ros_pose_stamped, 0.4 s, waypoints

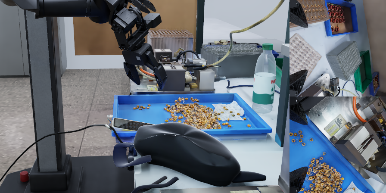R 192 -261 72, 32 30 -90, 71 -70 2, 92. L 268 446 255, 74 -30 -60, -39 -92 -1, 92. Camera 83 -1485 417, 7 95 -29, 100 -7 0
right_pose: {position: {x: 0.1919, y: -0.2614, z: 0.0715}, orientation: {x: -0.898, y: -0.379, z: -0.212, w: 0.078}}
right_gripper: {position: 0.0924}
left_pose: {position: {x: 0.2679, y: 0.4463, z: 0.2552}, orientation: {x: 0.876, y: -0.180, z: 0.439, w: 0.083}}
left_gripper: {position: 0.0924}

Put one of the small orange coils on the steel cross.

right_pose: {position: {x: 0.1804, y: -0.2466, z: 0.0643}, orientation: {x: -0.897, y: -0.380, z: -0.207, w: 0.087}}
